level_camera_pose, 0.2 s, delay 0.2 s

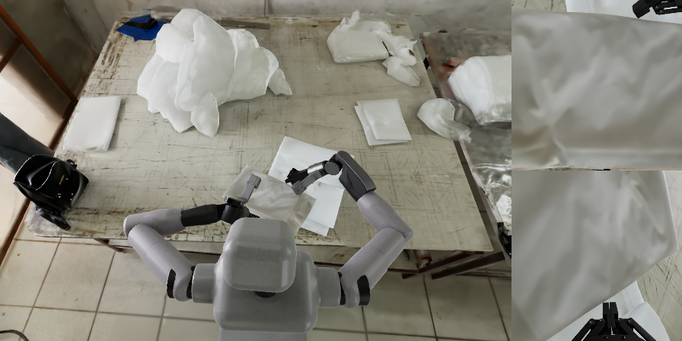R 128 1128 584, -65 75 12, -50 -55 67, 0. L -27 1140 416, 27 94 23, 88 -15 -45, 0. Camera 1253, -1 87 49, 100 1 0
R532782396435575512450445567000 L493785354527594523588485455000

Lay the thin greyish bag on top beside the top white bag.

R554782392434574506445445563000 L522784349528593525591483462000
